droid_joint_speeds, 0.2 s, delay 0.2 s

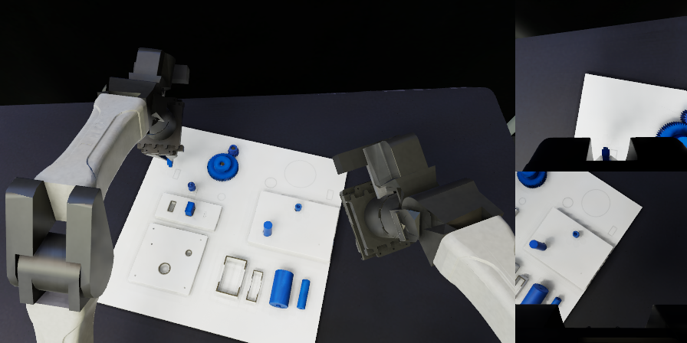R joints 14 72 59 -53 0 0, 244 -187 137, 40 10 -91, 26 -97 0, 28. L joints -14 131 110 -46 -2 -4, 483 134 51, 38 -6 -92, -16 -99 0, 6. Camera 2 10 820, 49 -5 -87, -9 -100 0

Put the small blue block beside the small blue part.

[0.00, 0.00, 0.00, 0.00, 0.00, 0.00, 0.63, -0.04, -0.33, -0.78, 0.41, 0.06, 0.14, 1.00]
